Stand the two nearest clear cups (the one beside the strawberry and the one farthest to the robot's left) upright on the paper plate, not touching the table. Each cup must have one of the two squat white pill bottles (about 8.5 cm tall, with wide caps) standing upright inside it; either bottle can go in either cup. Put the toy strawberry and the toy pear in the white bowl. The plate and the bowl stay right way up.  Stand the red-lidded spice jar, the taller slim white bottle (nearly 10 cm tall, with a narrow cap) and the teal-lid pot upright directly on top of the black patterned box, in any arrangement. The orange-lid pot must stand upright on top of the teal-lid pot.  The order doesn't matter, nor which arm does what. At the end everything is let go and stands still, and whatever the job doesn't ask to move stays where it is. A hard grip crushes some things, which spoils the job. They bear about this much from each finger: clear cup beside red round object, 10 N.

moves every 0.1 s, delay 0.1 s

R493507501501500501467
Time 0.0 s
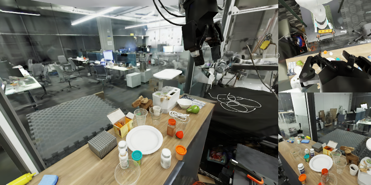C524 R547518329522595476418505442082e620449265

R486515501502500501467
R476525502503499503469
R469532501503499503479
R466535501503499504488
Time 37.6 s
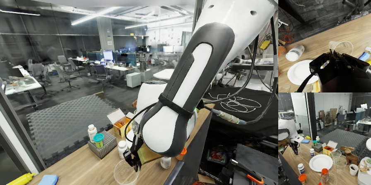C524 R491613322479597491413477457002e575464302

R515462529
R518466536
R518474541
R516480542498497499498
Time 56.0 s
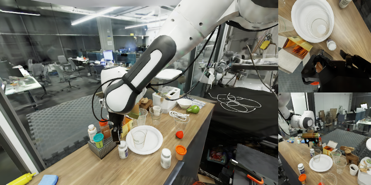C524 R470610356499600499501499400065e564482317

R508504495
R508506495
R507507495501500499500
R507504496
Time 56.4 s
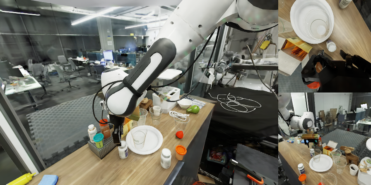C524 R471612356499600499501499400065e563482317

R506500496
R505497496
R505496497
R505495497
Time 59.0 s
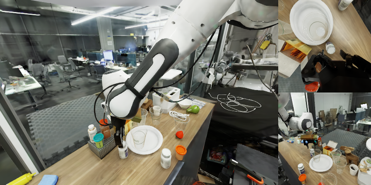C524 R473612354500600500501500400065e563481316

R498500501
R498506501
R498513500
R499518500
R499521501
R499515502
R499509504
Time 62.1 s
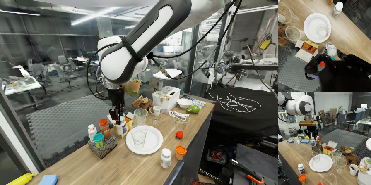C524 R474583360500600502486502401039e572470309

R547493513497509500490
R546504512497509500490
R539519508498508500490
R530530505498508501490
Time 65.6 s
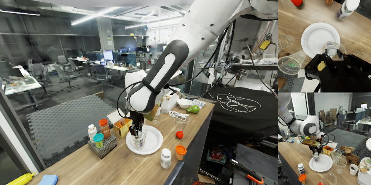C524 R493616368500600500461500408039e570477318

R500501500500501500507
hold
R501489500
R501479500
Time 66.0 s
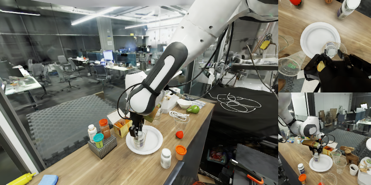C524 R492617368500600500460500408046e569478318

R504466500
R508457499
R518449499499500499516
R526446500498501499516
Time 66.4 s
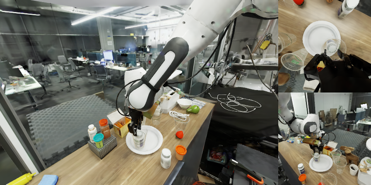C524 R491612371499600502460501408047e571476317

R539454502497501499514
R549463502496501499505
R556474503496501499500
R558482502496501499500
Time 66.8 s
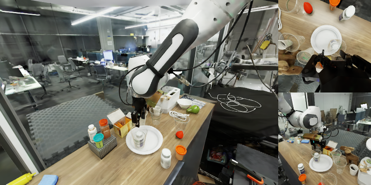C524 R498601376499600503457502410062e577470314

R558487501496501499500
R556489501497501500500
R555490502
R554491504498501501500
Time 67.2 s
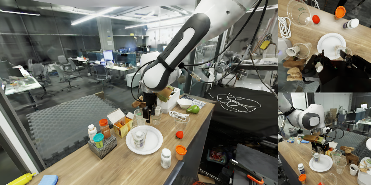C524 R514599381501600501454502411062e584466314

R554492504
R553493505498501502500
R552494505498501502500
R551495505498502502500
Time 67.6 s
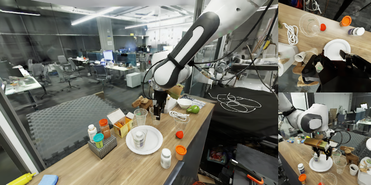C524 R528599386501600501452501412062e589463313

R550496505
R550497505499501502500
R549498505499501502500
R547499504
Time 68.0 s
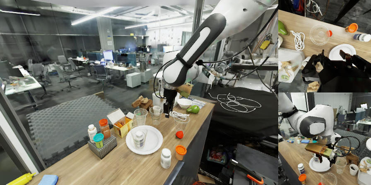C524 R542601391502600501449501414062e593463314

R535497499
R530498497499500502500
R525499496
R524500495
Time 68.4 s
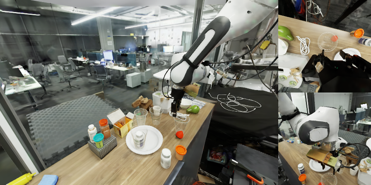C524 R552603394502600501448501414062e595462315

R522500495
R517503494499500502500
R513504493
R509506492
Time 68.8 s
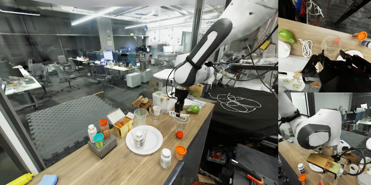C524 R556604395502600501448502415062e596463316

R507507492
R507508493
R507508494
R507506494
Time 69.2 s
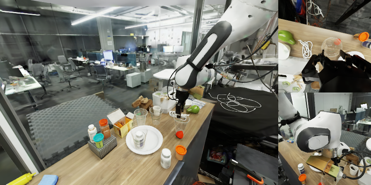C524 R557606395502600501447502415062e596463317

R506503494
R505500494
R504499494
R504498494
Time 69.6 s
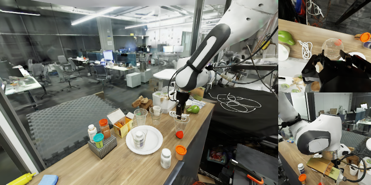C524 R558608395502600501447501415062e596464318

R504498493
R503497494
R501496494
R499495496
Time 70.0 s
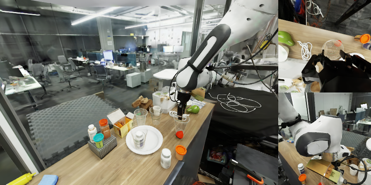C524 R559608394500600500448500415062e597464318

R499495497
R499497498
hold
hold
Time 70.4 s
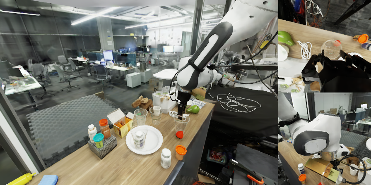C524 R559607393500600500448500414062e597463317

hold
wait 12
R499504501
R499506502
R499509502
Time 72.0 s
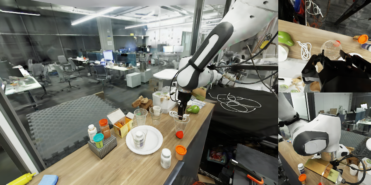C524 R559608393500600500448500414062e597463317

R499508503
R498509505
R498509506
R497509507
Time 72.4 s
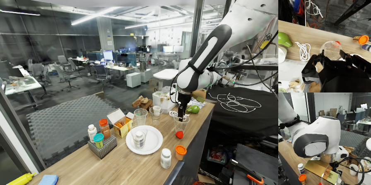C524 R559610392500600499448499414062e597464318

R498509507
R498510507
R498509507
R499510507
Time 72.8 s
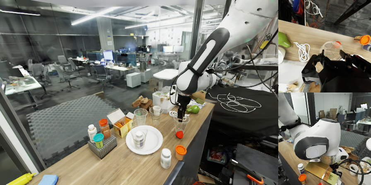C524 R559613392500600499448499414062e596465320

R499510507
R499509507
R500511506
R500513505
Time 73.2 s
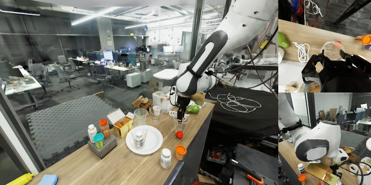C524 R559614393500600499448499414062e596466321

R500514505
R500516504
R500500500500500500500
hold
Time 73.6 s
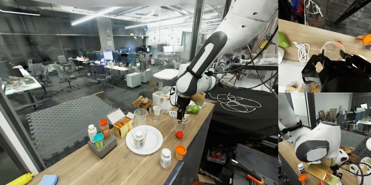C524 R558615393499600499448499415062e596466321

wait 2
R499492502
R498485504
R493475505
R488466505
R490469503
R494477501
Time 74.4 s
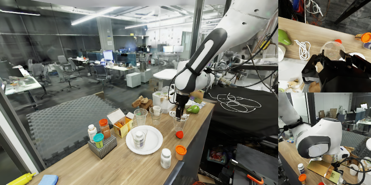C524 R556609395499600500449499414062e596465320

R498486499
R501493498
R501495497
R501495498
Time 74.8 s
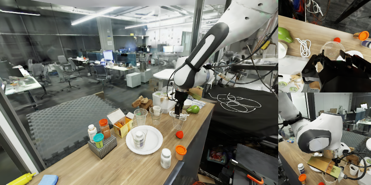C524 R555607395499600500449499414062e596464318

R500495498
R500495499
R500496499
R500497500
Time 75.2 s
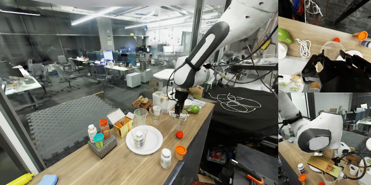C524 R555606395499600499448499415062e596464317

hold
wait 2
R501502500
hold
hold
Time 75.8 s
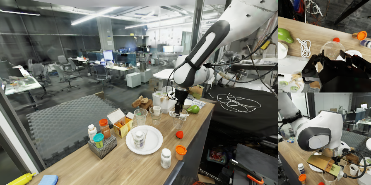C524 R555605395499600499448499415062e596463317

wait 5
R495495498
R489489497
R476486494
R465483492
R457484491
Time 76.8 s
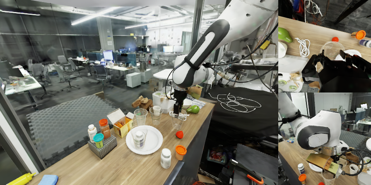C524 R551604393500600499448499415062e595463316

R454487491
R453490492
R454493494
R454497497
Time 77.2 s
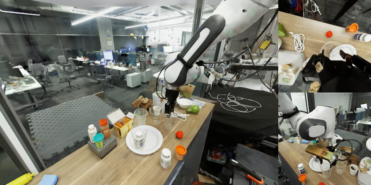C524 R537601389499600499448499415062e591463314

R454501499
R453506501
R453509503
R454515505
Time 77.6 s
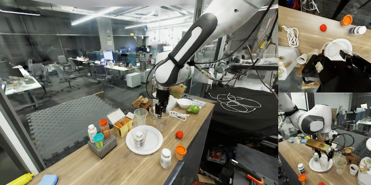C524 R524600387498600499448498415062e586465315

R457518507501500498500
R468516508
R476519508
R483520509
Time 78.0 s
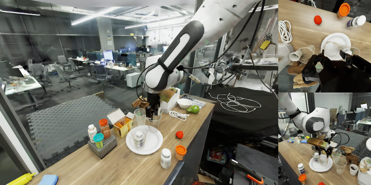C524 R513604386499600499447498415062e581470318

R488520509
R489518509
R491514510
R492512510
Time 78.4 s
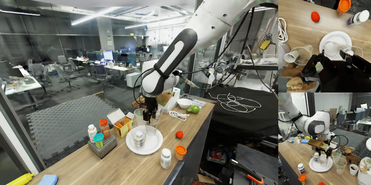C524 R511609385500600498447498415062e578473320

R493511510
R493511510
R493512510
R493513510
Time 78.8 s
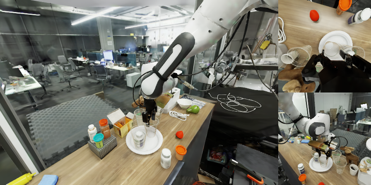C524 R511612385500600497447498415062e577474321

R494511510503499500500
R494508510503499500500
R495505510503499500500
R495503511503499500500
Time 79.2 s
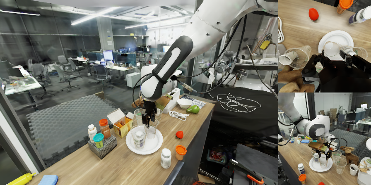C524 R510614385500600497447498415062e576476322

R495503510
R496503509
R497503505
R498503503
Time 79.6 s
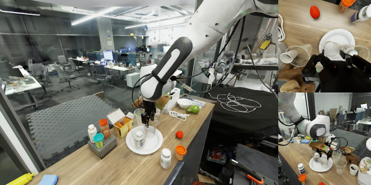C524 R509614387501600500448500415062e576476322

R500503502
R501503501
R501503500
R501503500
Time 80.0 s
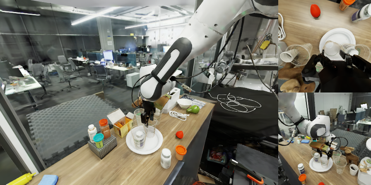C524 R509614388500600500448500415062e576477322

R501503500
R501503500500501500486
R501503499500501500486
R501502499500500500488
hold
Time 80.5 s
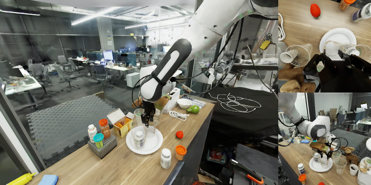C524 R509616388501600500448500415048e575477323

R499495499
R500500500
R500500500
hold
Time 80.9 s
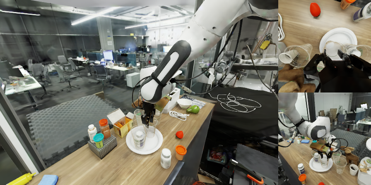C524 R509616388500600500448500415048e575478323

hold
R501493499
R501485499
R504474496
R507465493
R516462484499501500525
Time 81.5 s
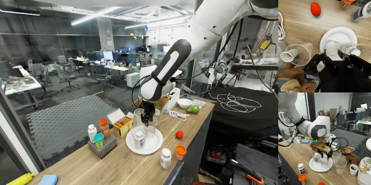C524 R508613390499600502448501415048e576476322

R525463474499502500525
R535472463498502500523
R541480456498503501513
R543488453499504502505
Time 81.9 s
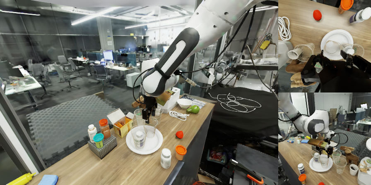C524 R513606385500600503447502415074e580470317

R543493452499505503500
R543496451499505503500
R542497452500505503500
R541499453500505504500
